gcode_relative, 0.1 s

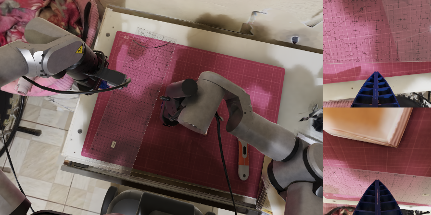R 371 85 67, 10 29 -95, -99 3 -10, 0. L 395 274 67, -2 -22 -97, -100 10 0, 0. Camera 194 53 891, 20 4 -98, 23 -97 1

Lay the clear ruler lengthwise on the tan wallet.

T1 G91 G1 X1.0 Y2.9 Z-2.4 A-1.3 B1.8 C-1.4 S0.0
